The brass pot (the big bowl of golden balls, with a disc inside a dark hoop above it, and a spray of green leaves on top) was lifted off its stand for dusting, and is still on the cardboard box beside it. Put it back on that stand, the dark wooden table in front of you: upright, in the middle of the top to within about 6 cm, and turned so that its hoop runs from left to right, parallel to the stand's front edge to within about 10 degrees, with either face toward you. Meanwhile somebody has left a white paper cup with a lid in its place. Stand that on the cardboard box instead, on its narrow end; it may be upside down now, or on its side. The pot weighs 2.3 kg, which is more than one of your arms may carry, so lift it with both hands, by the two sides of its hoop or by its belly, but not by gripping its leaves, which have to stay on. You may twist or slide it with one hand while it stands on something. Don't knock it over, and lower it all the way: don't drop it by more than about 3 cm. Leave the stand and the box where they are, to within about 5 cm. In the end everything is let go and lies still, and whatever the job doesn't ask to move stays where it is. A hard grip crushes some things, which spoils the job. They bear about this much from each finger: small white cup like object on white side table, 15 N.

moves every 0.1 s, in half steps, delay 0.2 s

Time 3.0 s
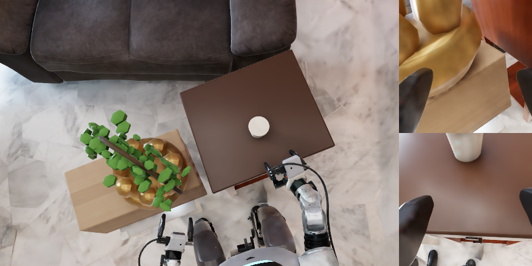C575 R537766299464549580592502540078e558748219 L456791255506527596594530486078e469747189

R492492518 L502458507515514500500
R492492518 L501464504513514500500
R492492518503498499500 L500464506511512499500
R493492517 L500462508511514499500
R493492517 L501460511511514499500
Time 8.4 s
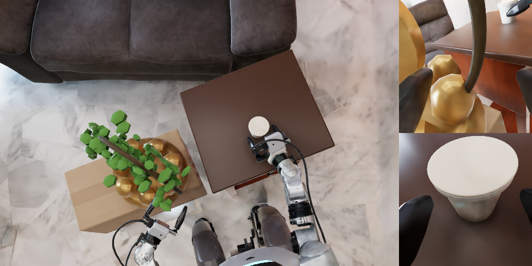C575 R525770321460536584591501542078e550748237 L457766267546505588584529454078e456743195

R495506517
R495504517
R495504517
R495504517
R497502516
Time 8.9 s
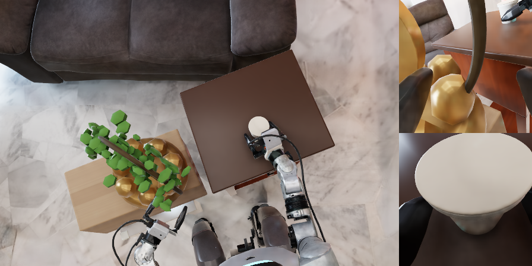C575 R523773324460536584591501542078e549747241 L457766267546505588584529454078e456743195

R499500510502500501495
R502496507502500501495
R503494505504500501494
R503494505502500501494
R503494505502500501494
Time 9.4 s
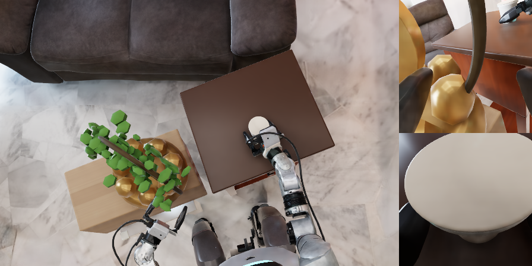C575 R522774326460537584591502542074e548746243 L457766267546505588584529454078e456743195

R501496504502500501494
R499498502500500500494
R499498502500500500494
R499498502500500500494
R500498500500500500494
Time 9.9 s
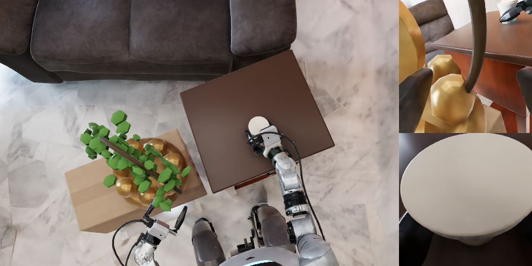C575 R522774326461536585591501542063e548746243 L457766267546505588584529454078e456743195

R500498500500500500494
R500500500500500500494
R500502500500500500494
R500502500500500500494
R500502500500500500494
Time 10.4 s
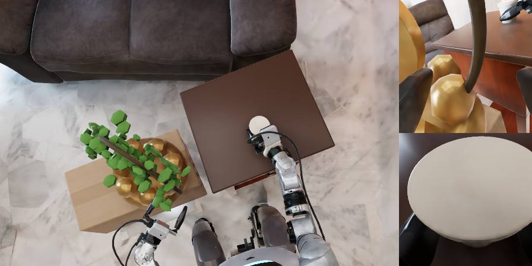C575 R522773326460536585591501542053e548746244 L457766267546505588584529454078e456743195

R500502500500500500494
R500502500500500500494
R503502499500500500494
R501502498500500500494
R501502498500500500495
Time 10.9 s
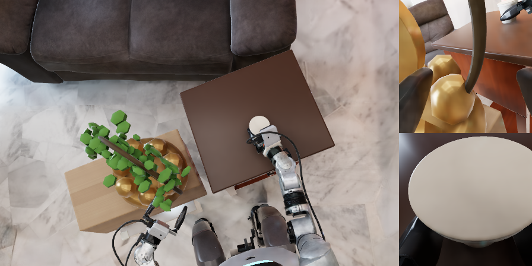C575 R522773327460535585591501542047e548746244 L457766267546505588584529454078e456743195

R501500498500500500507
R501502498
R500502500
hold
hold
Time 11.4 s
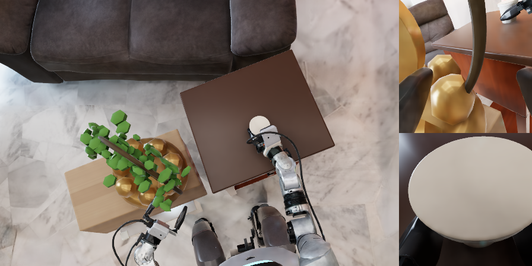C575 R522773326460535585591501542047e548746244 L457766267546505588584529454078e456743195

hold
hold
R509492499 L503500503499502502495
R516482497 L505500506499504502495
R520472496 L508500507497508501500
R517466499 L509502505496508501500
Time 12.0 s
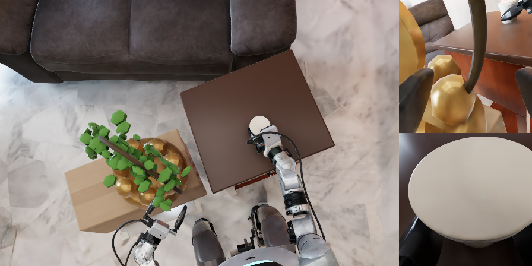C575 R523773326460536585591501542047e549746243 L457765267547505588584529454075e455743195

R521470500 L509506505496510501491
R526478498 L510504507496510501491
R530484497 L510502507496510501495
R530484497 L513504506496510501500
R523484499 L511502505496510501500
